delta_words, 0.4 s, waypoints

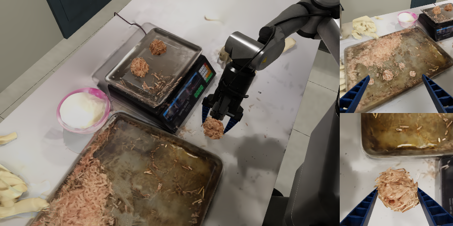R 167 715 382, -21 90 -37, -88 -1 48, 72. L 4 501 -85, -51 58 63, 78 -1 63, 101. Camera 770, 2 86 52, 100 -2 0

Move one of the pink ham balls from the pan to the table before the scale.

R right 1 down 28 near 1 tipaway 0 close 3
